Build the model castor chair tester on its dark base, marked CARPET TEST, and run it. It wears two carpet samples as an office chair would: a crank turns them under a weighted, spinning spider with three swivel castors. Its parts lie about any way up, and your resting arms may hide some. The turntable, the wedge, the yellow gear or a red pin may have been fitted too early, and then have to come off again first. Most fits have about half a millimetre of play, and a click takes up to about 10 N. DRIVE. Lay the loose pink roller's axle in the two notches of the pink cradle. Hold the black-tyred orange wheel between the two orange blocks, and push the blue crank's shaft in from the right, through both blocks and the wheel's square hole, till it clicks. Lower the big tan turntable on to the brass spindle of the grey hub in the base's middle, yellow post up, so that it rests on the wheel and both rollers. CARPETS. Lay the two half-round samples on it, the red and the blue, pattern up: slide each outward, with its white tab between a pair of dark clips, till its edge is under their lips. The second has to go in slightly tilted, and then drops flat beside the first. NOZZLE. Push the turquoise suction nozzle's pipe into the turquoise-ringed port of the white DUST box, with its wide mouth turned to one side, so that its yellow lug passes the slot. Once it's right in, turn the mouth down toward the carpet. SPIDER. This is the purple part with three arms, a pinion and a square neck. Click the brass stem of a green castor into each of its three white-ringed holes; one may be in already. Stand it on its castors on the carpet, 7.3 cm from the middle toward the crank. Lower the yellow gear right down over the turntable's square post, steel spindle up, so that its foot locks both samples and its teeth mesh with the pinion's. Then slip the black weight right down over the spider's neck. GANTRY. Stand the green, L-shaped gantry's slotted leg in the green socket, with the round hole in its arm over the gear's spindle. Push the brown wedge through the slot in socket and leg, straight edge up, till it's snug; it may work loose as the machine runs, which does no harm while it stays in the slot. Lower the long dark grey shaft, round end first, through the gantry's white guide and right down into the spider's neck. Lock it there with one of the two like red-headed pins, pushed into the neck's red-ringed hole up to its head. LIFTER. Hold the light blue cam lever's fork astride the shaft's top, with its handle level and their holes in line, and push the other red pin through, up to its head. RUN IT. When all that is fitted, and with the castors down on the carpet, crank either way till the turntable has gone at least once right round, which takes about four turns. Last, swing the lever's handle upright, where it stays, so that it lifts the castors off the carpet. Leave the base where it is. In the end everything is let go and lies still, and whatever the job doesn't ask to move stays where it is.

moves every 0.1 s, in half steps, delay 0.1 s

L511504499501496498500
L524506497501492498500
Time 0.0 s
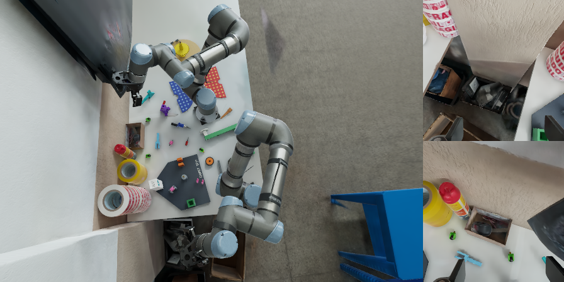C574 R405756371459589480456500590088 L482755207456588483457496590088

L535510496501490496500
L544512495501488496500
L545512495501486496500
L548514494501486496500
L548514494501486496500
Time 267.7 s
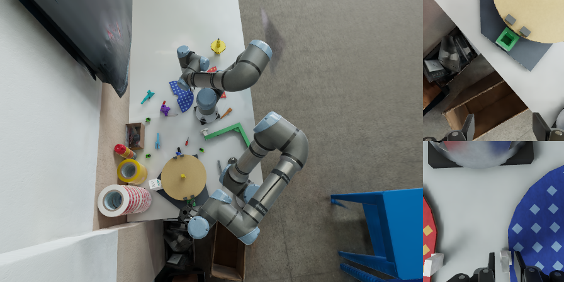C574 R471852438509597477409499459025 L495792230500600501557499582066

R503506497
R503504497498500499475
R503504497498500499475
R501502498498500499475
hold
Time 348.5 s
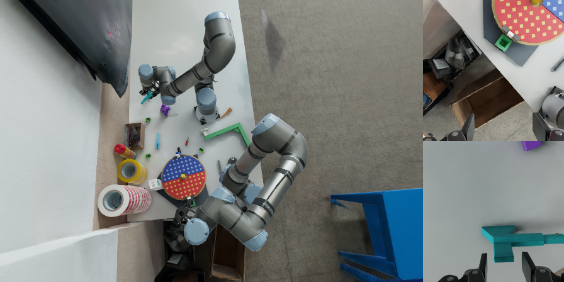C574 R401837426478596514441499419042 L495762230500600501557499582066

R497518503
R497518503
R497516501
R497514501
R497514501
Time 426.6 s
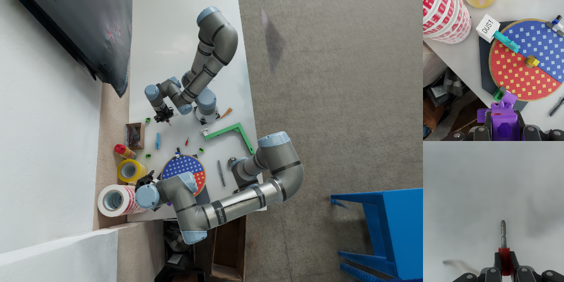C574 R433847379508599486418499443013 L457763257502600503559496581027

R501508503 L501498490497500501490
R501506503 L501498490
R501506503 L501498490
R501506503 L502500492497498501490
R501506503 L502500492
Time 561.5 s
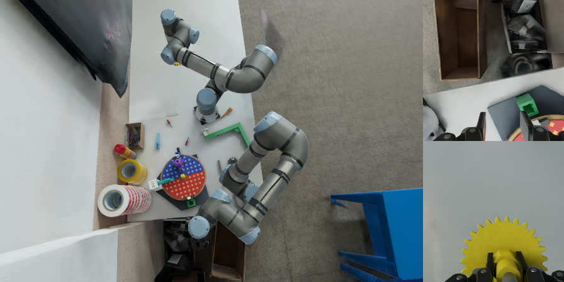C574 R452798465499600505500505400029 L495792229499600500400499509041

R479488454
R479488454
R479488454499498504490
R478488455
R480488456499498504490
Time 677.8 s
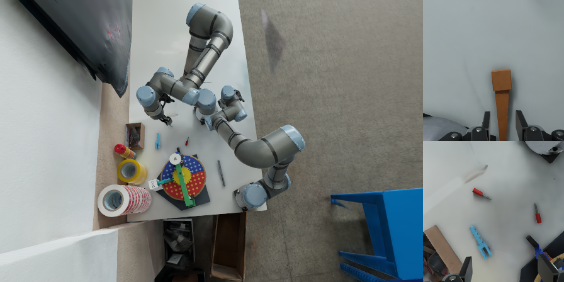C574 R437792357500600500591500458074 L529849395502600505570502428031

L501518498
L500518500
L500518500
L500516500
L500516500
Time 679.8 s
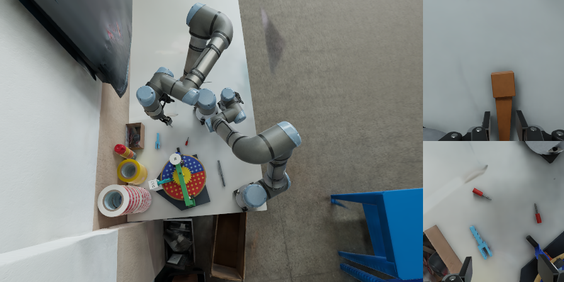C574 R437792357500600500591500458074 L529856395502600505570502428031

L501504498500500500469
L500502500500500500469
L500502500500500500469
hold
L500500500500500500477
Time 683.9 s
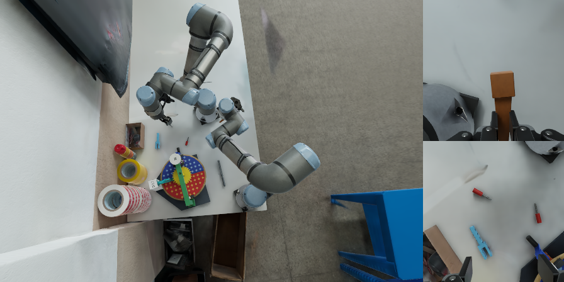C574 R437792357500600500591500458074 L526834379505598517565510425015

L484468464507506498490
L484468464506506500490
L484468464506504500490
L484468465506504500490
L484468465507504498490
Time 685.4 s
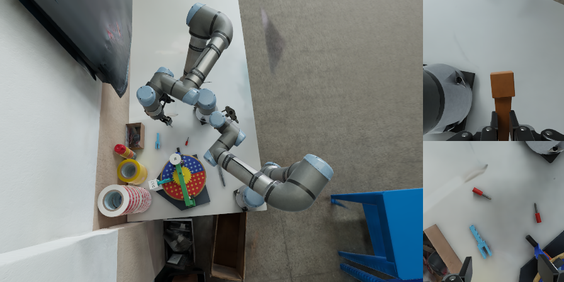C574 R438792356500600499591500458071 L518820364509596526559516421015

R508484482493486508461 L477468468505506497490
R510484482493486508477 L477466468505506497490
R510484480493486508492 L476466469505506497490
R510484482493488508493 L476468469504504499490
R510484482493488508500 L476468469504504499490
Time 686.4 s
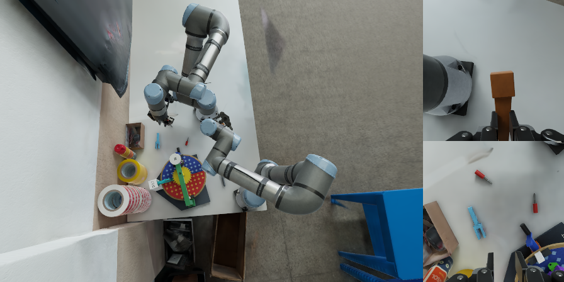C574 R440787351492599492595505471028 L512812355513594530555518418015

R510482480493486508500 L474466471505506497490
R508484482493488508500 L474468471504504499490
R508484482493488508500 L474468471504504499490
R508484482493488508500 L474468471504504499490
R510484482493486508500 L474468469504504499490
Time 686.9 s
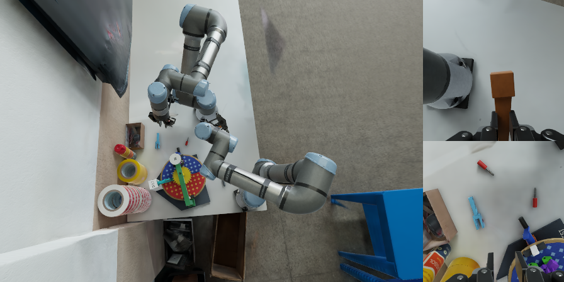C574 R442784348489599488597508477028 L508807350515594532553519417015

R510484480493486508500 L472468468505506497490
R510484480493486508500 L472468468505506497490
R510482480493486508500 L472468470505506497490
R510482480493486508500 L472468470505506497490
R510482482493488508500 L474468471504506499490
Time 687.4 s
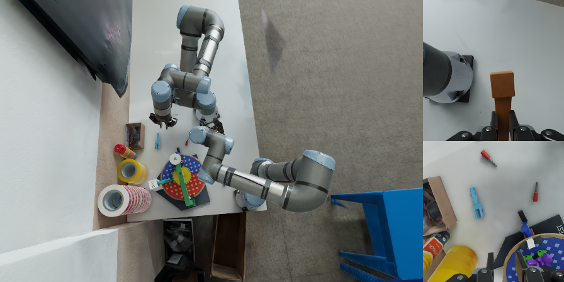C574 R443781345486598483598512483028 L504803346518593533551520416015

R510484482493488508500 L474470471504504499490
R510484482493488508500 L474470471504504499490
R510484480491488508500 L472470470503504497490
R510482480491486508500 L472468470503506497490
R510482480491486508500 L472468468503506497490
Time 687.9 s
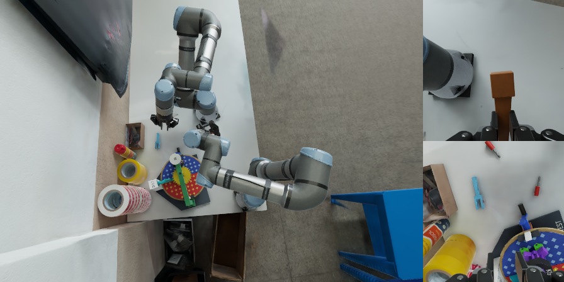C574 R445779342483596479598515489028 L500799341520592535549521415015

R510482480493486508500 L472468468503506497490
R510482480493486508500 L472470468505506497490
R508484482493488508500 L474470471505504497490
R508484482493488508500 L472472470505504497490
R508484480493488508500 L472470470503504497490
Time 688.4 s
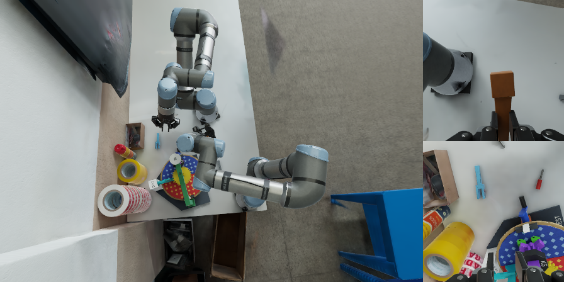C574 R446776339480594474598519495028 L496794337522591536547522414015

R510484480493486508500 L472470470503506497490
R510482480493486508500 L472470470503506497490
R510482480493486508500 L472470468503506497490
R510482480493486508500 L472470468503506499490
R510482480493486508500 L470472468503506499490
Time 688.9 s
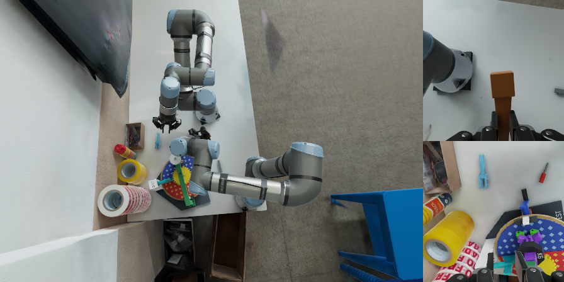C574 R448774336478593469597523501028 L492790332525590537545523413015

R510482482493488508500 L472472468503506499490
R510482482493488508500 L472472468505506497490
R510482482493488508500 L472472468505504497490
R510482480493488508500 L472472468505504497490
R510482480493486508500 L472472470503504497490
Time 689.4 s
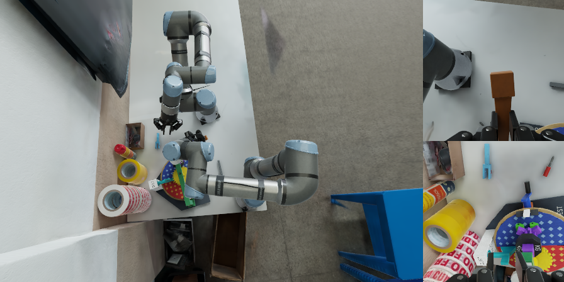C574 R449771333477591464596527507028 L488786328527589537542524413015

R510482480491486508500 L470472470503506497490
R510482480491486508500 L470472468503506497490
R510484480491486508500 L470472468503506497490
R510484480493488508500 L472472468503506497490
R510484480493488508500 L472472468503506497490
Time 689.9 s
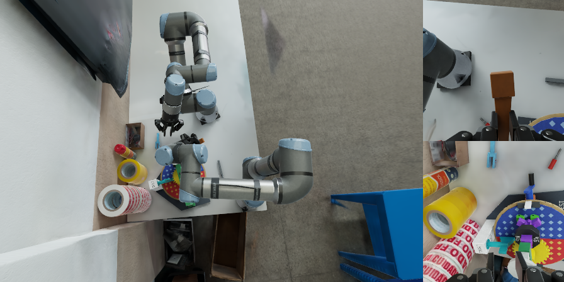C574 R451768330476588459594532512028 L484782323530587538540525412015

R510484480493488508500 L472472468503506497490
R510482480493486508500 L472472468503506497490
R510482480493486510500 L473472466505506497490
R510482480493486510500 L473472466505504497490
R510482482493486510500 L471472466505504497490
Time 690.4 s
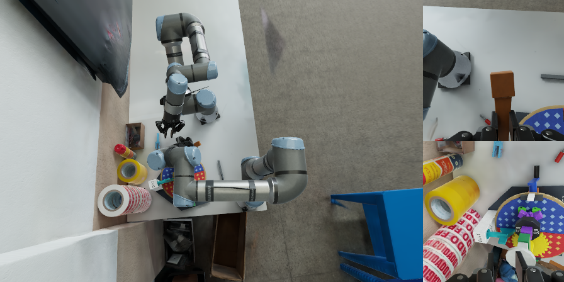C574 R453766327475585454592536517028 L480778319533586539538526411015

R510482482493486508500 L471472466503504497490
R510484482493488508500 L472474468503506497490
R510484482493488508500 L472474468503506497490
R510484480493488508500 L472474468503506497490
R510482480493488508500 L473474466503506497490
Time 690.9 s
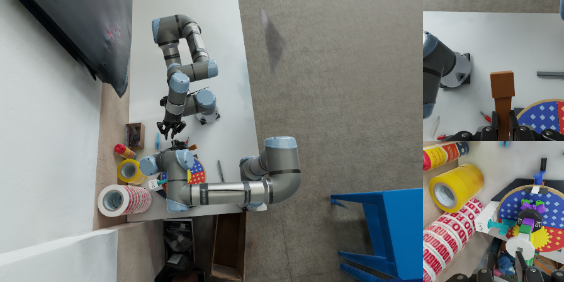C574 R454763325474582450588541522028 L475775314535585540536527411015

R510482480493486508500 L473474466503506497490
R510482480493486508500 L473474466503506497490
R510482480491486508500 L473474466503506497490
R510482480491486508500 L471472466505506497490
R510482480493488508500 L473474466505506497490
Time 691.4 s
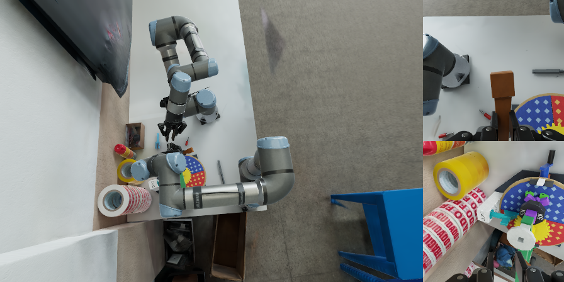C574 R456760322474579445585546526028 L471771309538583540534528410015

R510482482493488508500 L473474466505504497490
R510482482493488508500 L473474464503504497490
R510482480493488508500 L473474464503506497490
R510484480493486508500 L473474464503506497490
R510484480493486508500 L473474464503506497490
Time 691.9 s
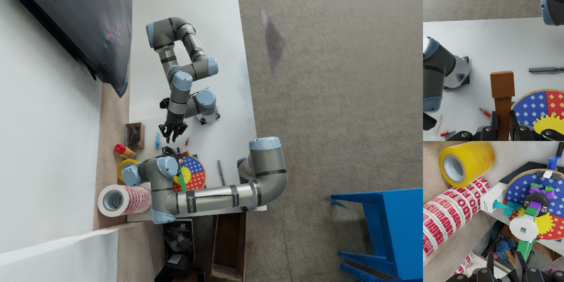C574 R457758319475576440581550530028 L467767304541582541532529410015

R510482480493486508500 L473474464505506497490
R510482480493486508500 L473474464505506497490
R510482482493488508500 L473476466505506497490
R510482482493488508500 L473476466503506497490
R510484482493488508500 L473476464503506497490
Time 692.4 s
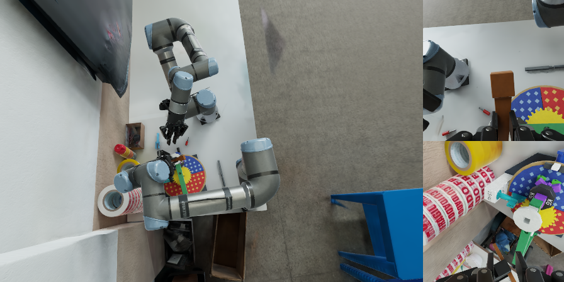C574 R459755316476573436577555533028 L463764299543580541529531409015

R510484480491486508500 L473476464504506495490
R510482480491486508500 L474476463504506495490
R510482480491486508500 L474476463506506495490
R510482480493486508500 L474476463505506497490
R510482480493488508500 L474476463505506497490
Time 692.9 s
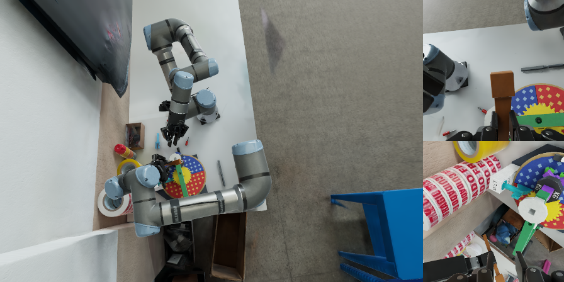C574 R460752313477569432572559536028 L459760294547578541527532409015

R510484480493488508500 L475476465505504497490
R514482477493486510500 L481482473
R514480475493484510500 L487486481
R514478475492484512500 L493492489
R514478475492484512500 L495496494
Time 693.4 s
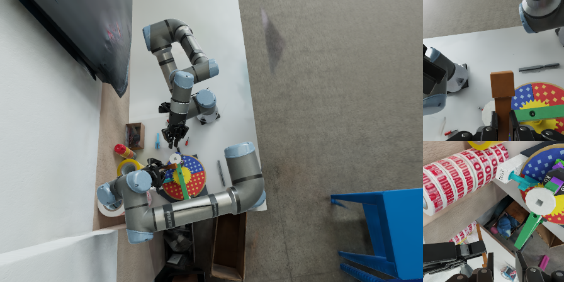C574 R462749310479566427567564539028 L456757290548577542526534409015

R514480475493484510500 L499498496
R514482477493484510500 L499498497
R510486480493488508500
R509488484494488506500
R509488484494490506500
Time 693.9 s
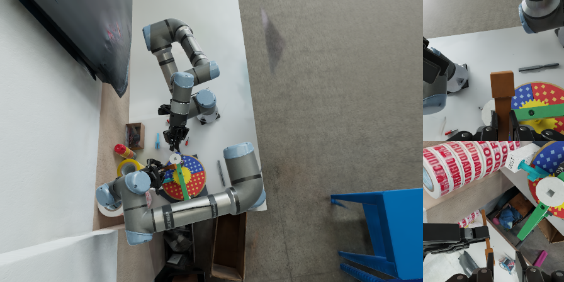C574 R464746307482561423560569541028 L456757289549576542526534410015

R509488486494490505500
R509490486496492505500
R506490487496492505500
R506492489496492505500
R506492489496494505500
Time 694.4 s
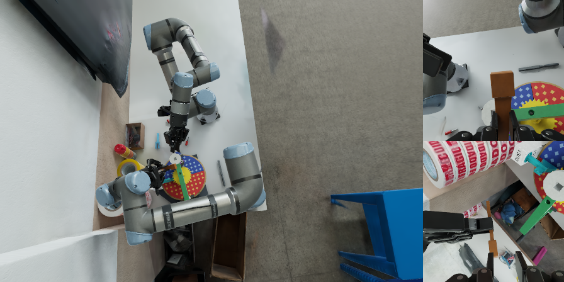C574 R465744304484559421556572542028 L456757289548576542526534410015

R505494491497494503500
R505494491497494503500
R505496491499494504500
R504496493499496504500
R504496493
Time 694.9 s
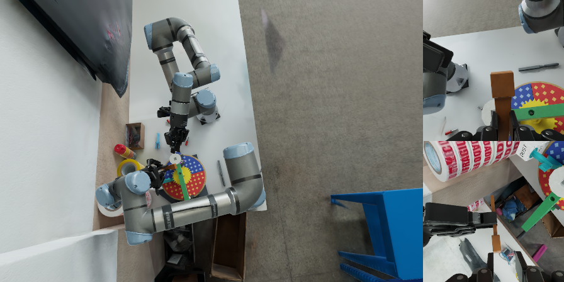C574 R466743303486557419553574542028 L456757289548576542526534410015

R504496493499496504500
R504496493
R504494493497496503500
R504494493
R504496493497496501500
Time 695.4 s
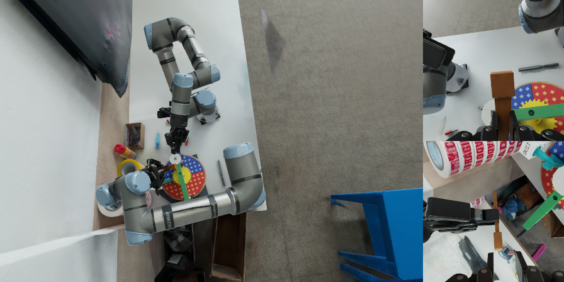C574 R466742302486556419551575543028 L456757289549576542526534410015

R504496493497496501500
R504498493499494502500
R502498494
hold
hold
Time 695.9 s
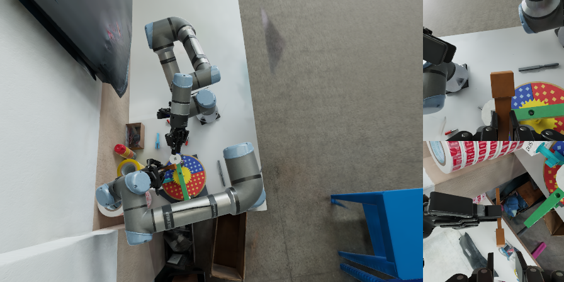C574 R467741301487555417549576543028 L456757289548576542526534410015

hold
hold
hold
hold
hold
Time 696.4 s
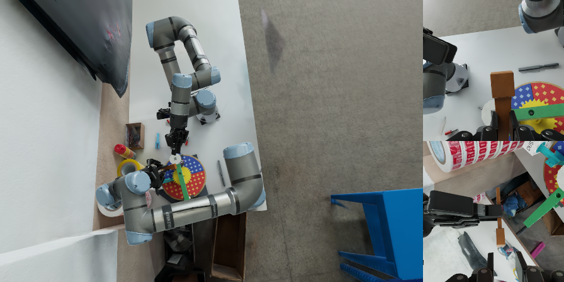C574 R467741301488555418549576544028 L456757289549576542526534410015

R499506491
R498512480497502501500
R498518472
R498524468
R496522472
R496522472
R498520474
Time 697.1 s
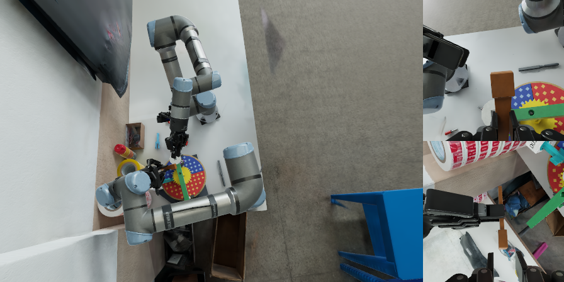C574 R467743297487554417549576542028 L456757289549576542526534410015

R498520474
R497520476
R496518478
R498518480
R497516482
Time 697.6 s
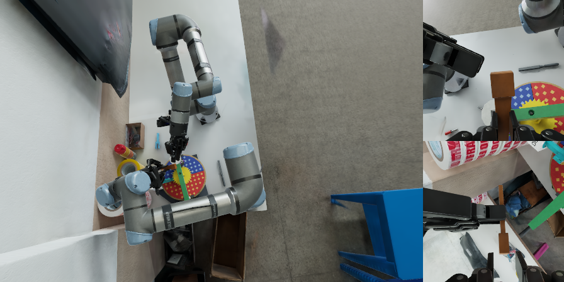C574 R466746293487554417549577542028 L456757289548576542526534410015

R498516485
R498514485
R498512487
R498512487
R497512489
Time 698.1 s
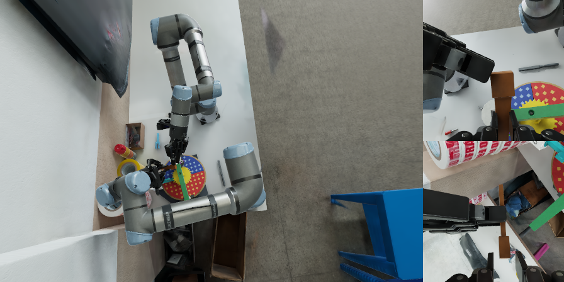C574 R466747291487554417549577542028 L456757289548576542526534410015

R499510491
R499510491
R498510493
R500508494
R499508496
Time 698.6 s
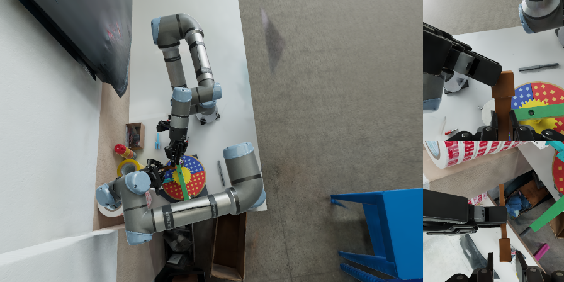C574 R466748289487554417549577542028 L456757289548576542526534410015

R499508496
R499508496
R499508496
R500508494
R500508494
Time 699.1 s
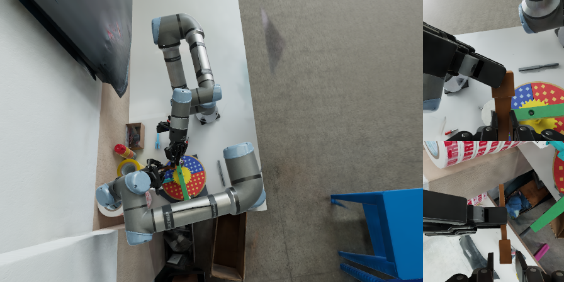C574 R466749289487554417549577542028 L456757289548576542526534410015

R498508493
R498508493
R497508495
R499506497
R501506498
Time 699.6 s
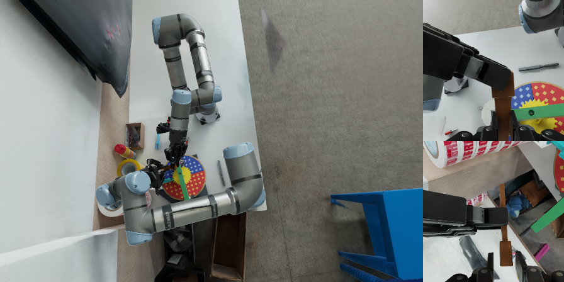C574 R465749287487554417549577542028 L456757289548576542526534410015

R500504500502500501472
R500504500502500501472
R500504500500500500472
hold
R500502500500500500480
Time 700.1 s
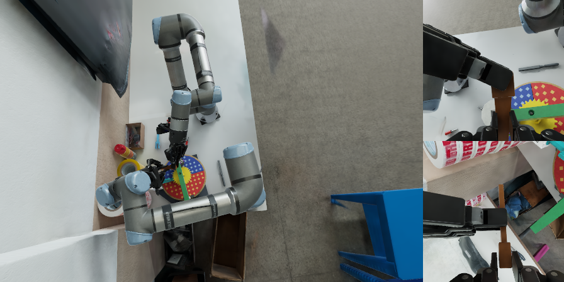C574 R465750287487554417549576542017 L456757289548576542526534410015

R500502500500500500486
R500502500500500500486
R500502500500500500486
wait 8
L500500500500500500514
L500500500500500500514
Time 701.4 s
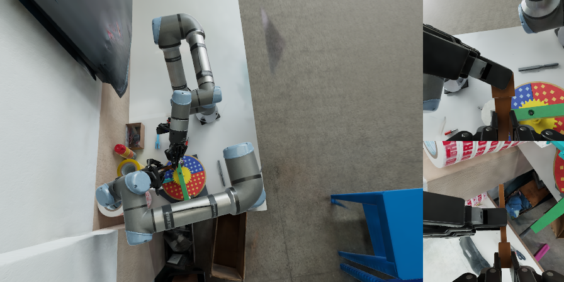C574 R465750287487554417549577542014 L456757289549577542526534409015

L500500500500500500514
L500500500500500500514
L500500500500500500513
hold
hold
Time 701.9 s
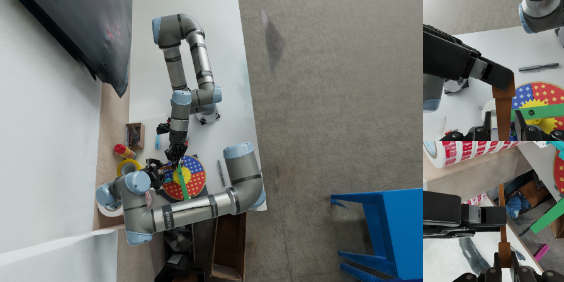C574 R465750287487554417549576542014 L456757289548577542526534409029

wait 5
L495490496
L488482490
L477464480
L465448470
L454430458
L446416452
L456434459
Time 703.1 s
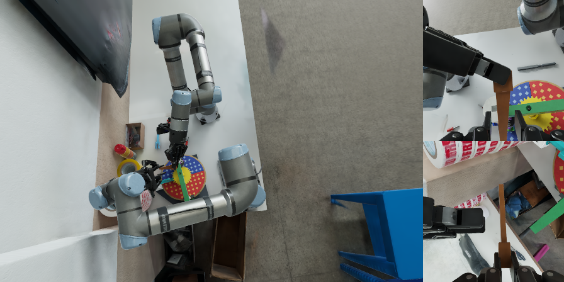C574 R465750287487554417549576542014 L452751286548577542526534409029

L469454471
L483474482
L490488491
L495496494
hold
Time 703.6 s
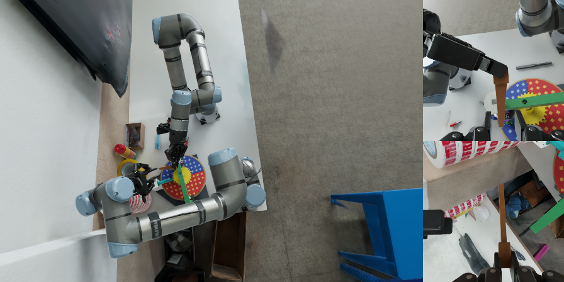C574 R465750287487554417549576542014 L448743282548577542526534409029

hold
hold
hold
hold
hold
hold
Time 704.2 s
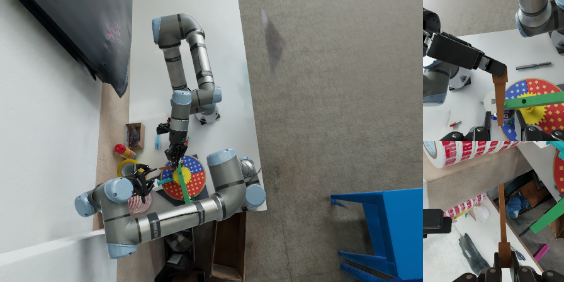C574 R465750287487554417549576542014 L447743281549576542526534409029

hold
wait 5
L511496499498498499500
L522492496496494499500
L533488496496490499500
L538488491496488499500
